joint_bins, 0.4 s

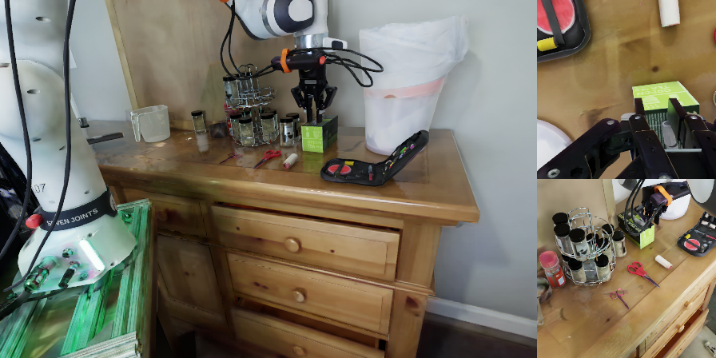R joints 11 18 3 -111 -4 130 -15, 595 152 110, 1 -1 -100, -55 84 -2, 27. Camera 219 -593 335, 25 86 -44, 94 -33 -10

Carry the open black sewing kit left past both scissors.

124 138 106 125 144 143 233 77
